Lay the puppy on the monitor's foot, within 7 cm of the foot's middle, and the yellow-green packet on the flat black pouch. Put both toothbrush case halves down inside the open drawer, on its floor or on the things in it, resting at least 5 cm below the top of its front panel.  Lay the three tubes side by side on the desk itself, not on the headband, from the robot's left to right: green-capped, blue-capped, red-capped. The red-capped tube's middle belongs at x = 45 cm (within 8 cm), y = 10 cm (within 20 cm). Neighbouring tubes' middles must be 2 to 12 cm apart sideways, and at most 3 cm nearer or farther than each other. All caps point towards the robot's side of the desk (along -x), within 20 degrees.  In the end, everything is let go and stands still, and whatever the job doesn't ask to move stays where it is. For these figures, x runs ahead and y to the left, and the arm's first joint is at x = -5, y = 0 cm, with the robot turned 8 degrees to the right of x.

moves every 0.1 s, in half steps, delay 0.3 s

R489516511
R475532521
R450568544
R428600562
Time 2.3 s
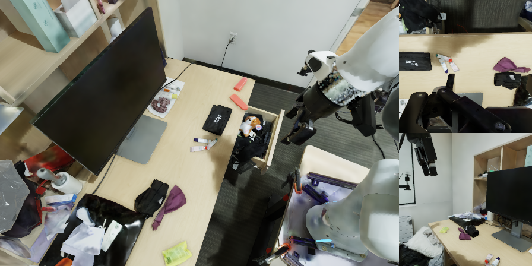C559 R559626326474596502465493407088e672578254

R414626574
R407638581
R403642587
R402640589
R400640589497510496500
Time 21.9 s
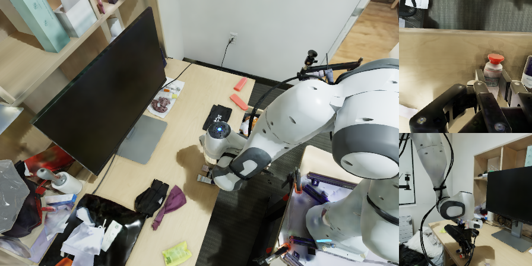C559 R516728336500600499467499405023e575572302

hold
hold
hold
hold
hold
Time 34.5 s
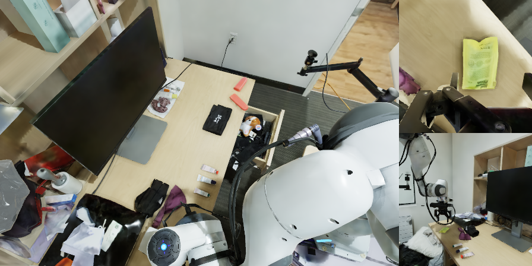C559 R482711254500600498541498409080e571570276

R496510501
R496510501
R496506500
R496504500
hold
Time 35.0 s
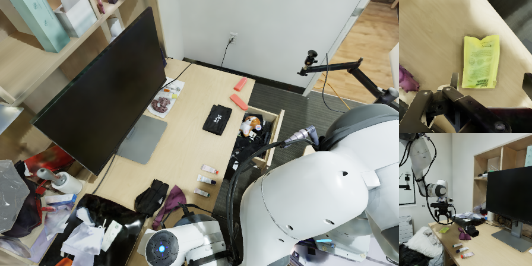C559 R482711254500600499543499410080e570571276

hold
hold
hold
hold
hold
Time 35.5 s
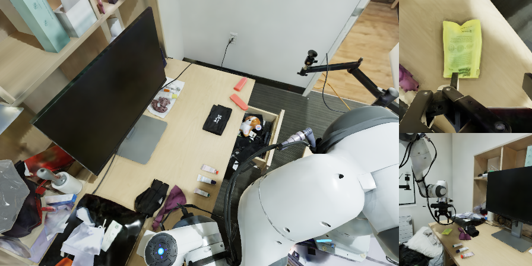C559 R481712254500600500543500410080e569572276

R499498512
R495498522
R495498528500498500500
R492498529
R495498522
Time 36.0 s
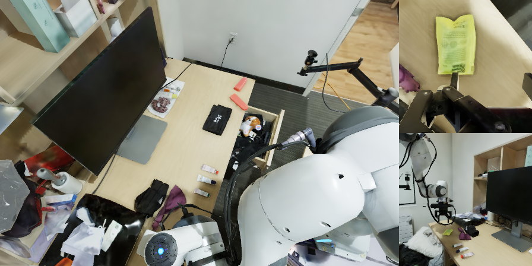C559 R481712254500600500542500409080e569572276

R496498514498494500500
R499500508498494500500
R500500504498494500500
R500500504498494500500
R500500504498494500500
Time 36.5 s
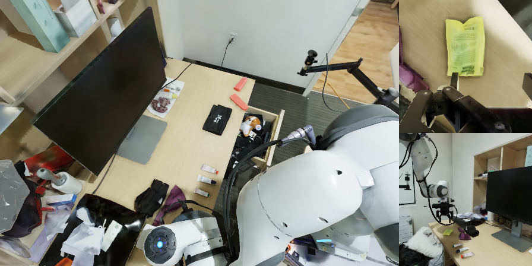C559 R480712258500600501541501409080e569572276

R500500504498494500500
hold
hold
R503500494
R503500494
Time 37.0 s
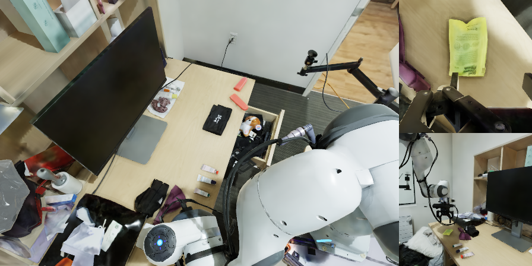C559 R480712259500600501543501410080e569572277

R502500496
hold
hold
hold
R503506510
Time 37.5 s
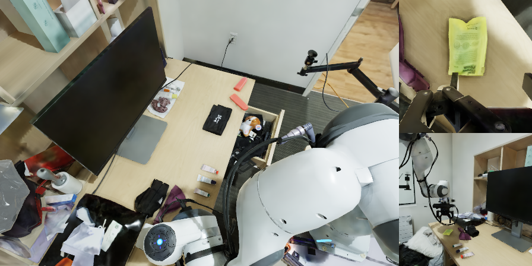C559 R480712259500600501544500410080e569572277

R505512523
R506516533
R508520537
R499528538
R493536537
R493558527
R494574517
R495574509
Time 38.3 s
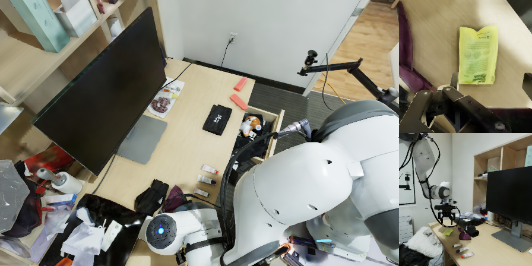C559 R480715264501600500544500410080e567573279

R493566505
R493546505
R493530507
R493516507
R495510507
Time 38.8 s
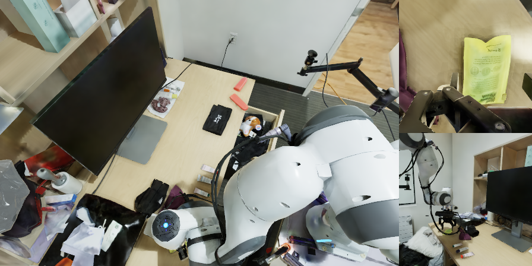C559 R482726266501600498543498410080e562578281

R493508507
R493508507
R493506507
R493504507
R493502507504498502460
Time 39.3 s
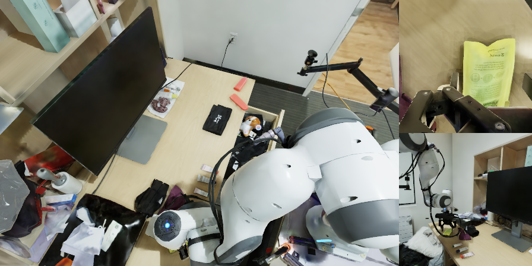C559 R482729266501600498543498410080e560580281

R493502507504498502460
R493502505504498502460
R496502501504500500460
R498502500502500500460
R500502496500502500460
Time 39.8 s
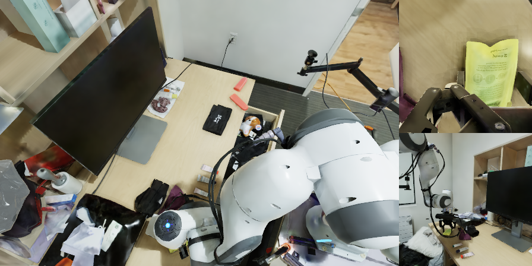C559 R482730267501600499544499410062e560580281

R500502498500502500460
R502502500500502500460
hold
hold
hold
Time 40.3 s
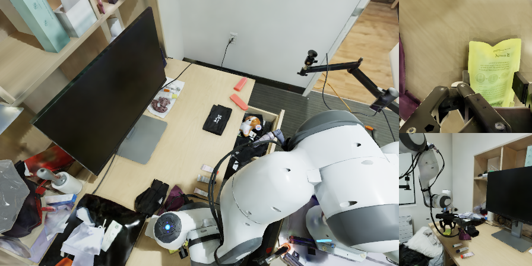C559 R481730267500600500545500411055e560580280

hold
hold
hold
hold
hold
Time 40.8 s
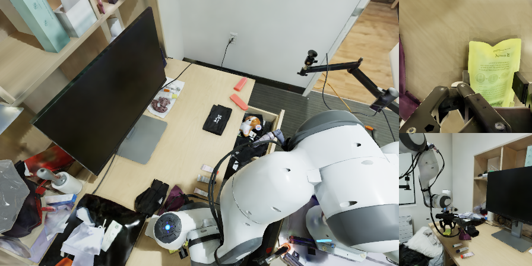C559 R481730267500600500544500410055e560580280

R502484500
R502464500
R503424506
R506386515500498498490
R526384566499490496490
R549396611497482494490
R572428652495476491490
R586456672493472491490
R588470670491470491490
R585474664491470491490
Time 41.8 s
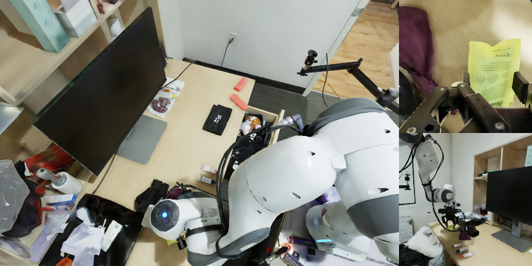C559 R481718277500600501547501412055e566574283

R579474657491468491490
R576470654491468493490
R574470654491468493490
R572470656491468493490
R567470657491468495490
